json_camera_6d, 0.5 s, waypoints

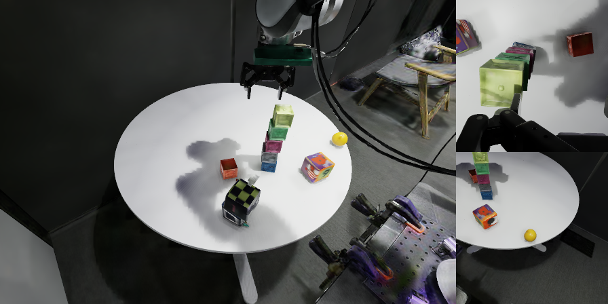R 107 -160 695, -3 71 70, -100 0 -4, 88. Camera 687, 1 -71 -71
{"arm": {"position": [0.107, -0.160, 0.695], "rotation": [0.027, 0.704, -0.710, -0.999, -0.003, -0.041], "gripper": 0.088}}

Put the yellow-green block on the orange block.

{"arm": {"position": [0.164, -0.156, 0.701], "rotation": [0.002, 0.710, -0.704, -1.000, -0.008, -0.010], "gripper": 0.088}}
